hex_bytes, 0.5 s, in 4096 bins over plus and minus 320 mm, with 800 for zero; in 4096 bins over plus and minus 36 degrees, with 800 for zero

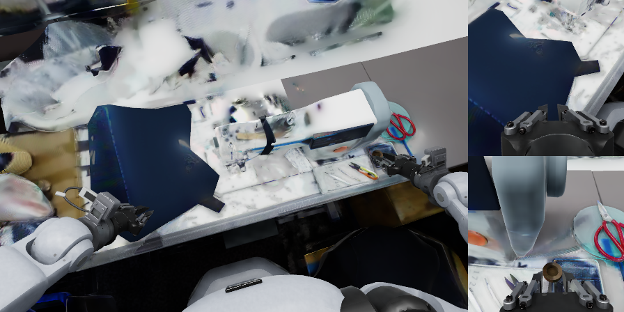R 474 913 361, -19 76 62, 95 0 30, 31. L -234 828 164, 27 88 38, 82 0 -58, 17. Camera 966, 0 93 37, 100 0 0

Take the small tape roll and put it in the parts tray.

7EE8B987A79B7F2881FFF800800800800800800D0C
